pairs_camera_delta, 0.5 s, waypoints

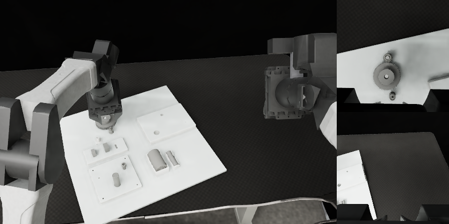R 226 -1 672, -5 -9 99, 100 -4 4, 23. L -171 25 877, -8 33 94, 98 -14 13, 37. Camera 711, 0 -70 -72

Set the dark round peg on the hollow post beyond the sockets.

R: position x=+0 y=+0 z=+0 rotation rx=+0.1 ry=-0.1 rz=-0.1 grip=-1 | L: position x=+3 y=+12 z=-4 rotation rx=-3.2 ry=+1.0 rz=+0.5 grip=+1
